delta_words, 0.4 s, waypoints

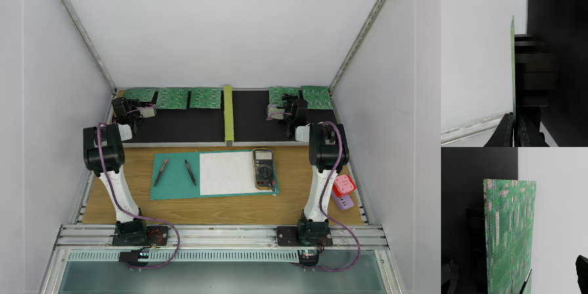R 297 862 742, -8 36 93, -1 -93 36, 88. L -387 844 740, -3 34 94, 1 94 -34, 2. Camera 950, 0 86 51, 100 0 0

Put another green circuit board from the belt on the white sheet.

R right 8 up 19 near 35 tipnear 5 cw 5 tipleft 4 close 4 L right 5 up 30 near 41 tipnear 3 tipright 1 close 2
